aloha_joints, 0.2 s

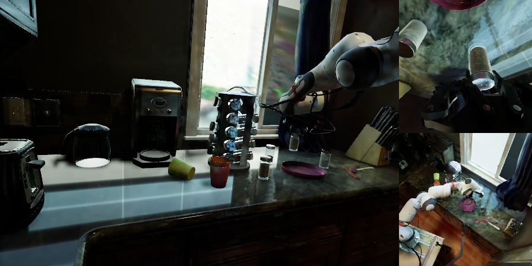R joints -20 57 -24 -65 11 147 22, 696 -536 134, 25 -42 -87, 85 53 -1, 43. Camera 80 583 349, 77 -60 -19, -60 -80 7
[-0.352, 0.997, -0.422, -1.135, 0.190, 2.566, 0.382, 0.50]

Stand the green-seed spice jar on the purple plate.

[-0.354, 1.007, -0.424, -1.123, 0.190, 2.571, 0.386, 0.04]
